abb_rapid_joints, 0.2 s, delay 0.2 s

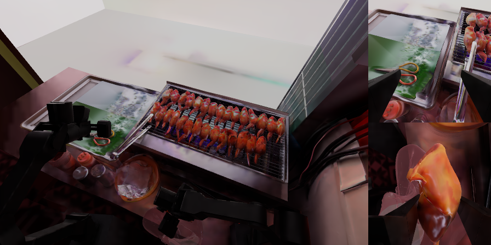R joints 75 94 59 -37 4 10, 98 -4 156, 14 27 -95, 91 -42 1, 43. L joints -1 70 73 -44 0 1, 351 333 384, 77 -1 -64, -2 -100 -1, 86. Camera -46 -51 914, 63 3 -78, 6 -100 0
T_ROB_R: MoveAbsJ [75.3,94.5,58.8,-37.0,3.5,9.8], vmax, fine, tool0;
T_ROB_R: g_MoveTo 43.2;
T_ROB_L: MoveAbsJ [-0.6,69.6,73.2,-43.7,-0.1,0.8], vmax, fine, tool0;
T_ROB_L: g_MoveTo 85.8;

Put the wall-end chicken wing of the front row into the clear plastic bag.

T_ROB_R: MoveAbsJ [74.9,102.7,45.5,-15.3,3.1,8.9], vmax, fine, tool0;
T_ROB_R: g_MoveTo 37.0;
T_ROB_L: g_MoveTo 86.0;
